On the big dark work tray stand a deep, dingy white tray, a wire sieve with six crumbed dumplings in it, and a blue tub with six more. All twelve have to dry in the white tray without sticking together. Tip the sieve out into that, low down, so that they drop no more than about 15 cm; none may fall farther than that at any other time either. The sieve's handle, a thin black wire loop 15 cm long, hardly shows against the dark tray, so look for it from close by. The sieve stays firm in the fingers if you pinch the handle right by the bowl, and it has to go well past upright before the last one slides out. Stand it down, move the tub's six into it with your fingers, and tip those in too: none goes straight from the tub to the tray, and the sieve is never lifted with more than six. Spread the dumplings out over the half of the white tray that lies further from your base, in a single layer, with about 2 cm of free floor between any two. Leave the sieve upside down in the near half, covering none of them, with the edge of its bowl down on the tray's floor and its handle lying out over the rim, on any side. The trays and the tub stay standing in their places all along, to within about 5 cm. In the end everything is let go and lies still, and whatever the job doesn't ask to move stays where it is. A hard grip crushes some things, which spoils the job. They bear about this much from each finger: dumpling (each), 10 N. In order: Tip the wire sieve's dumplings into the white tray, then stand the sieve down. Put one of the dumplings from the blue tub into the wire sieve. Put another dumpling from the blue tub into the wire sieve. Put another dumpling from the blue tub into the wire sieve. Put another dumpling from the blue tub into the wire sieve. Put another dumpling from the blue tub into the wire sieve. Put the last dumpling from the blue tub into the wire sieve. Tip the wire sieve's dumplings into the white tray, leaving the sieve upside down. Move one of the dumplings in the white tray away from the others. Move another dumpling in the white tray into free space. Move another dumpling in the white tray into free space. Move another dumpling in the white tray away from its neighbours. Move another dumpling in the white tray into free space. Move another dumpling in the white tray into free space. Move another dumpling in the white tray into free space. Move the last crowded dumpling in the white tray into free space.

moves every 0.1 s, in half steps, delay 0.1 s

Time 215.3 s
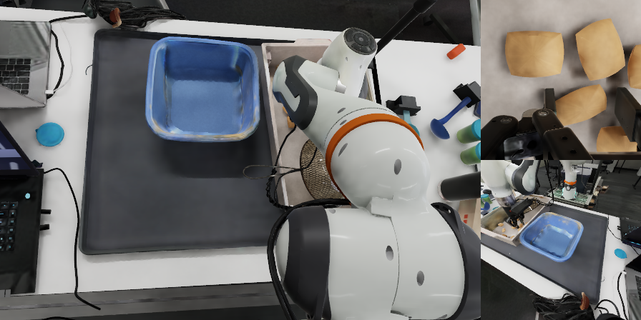C573 R581713343499600499488501599048e553584245

hold
R502498496
R502498496
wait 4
R500498496500500500488
R500498496500500500488
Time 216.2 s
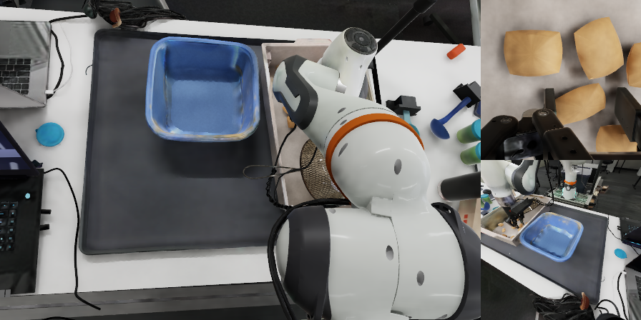C573 R581713344499600499488501599046e553584245

R500498496500500500492
R500498496
R502464492499504497500
R506432488500510496500
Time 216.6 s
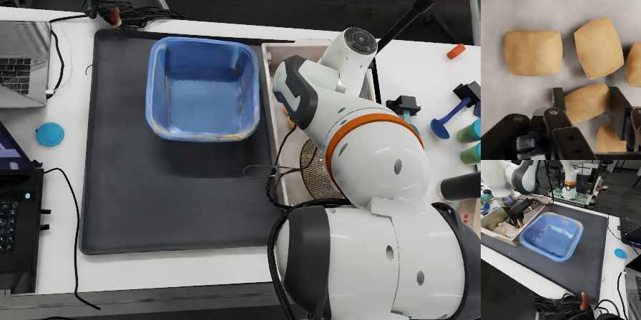C573 R581712344499600499489501599036e553584245

R515432476499522488500
R519444458498532483500
R519468447496536482500
R516490443496536482500
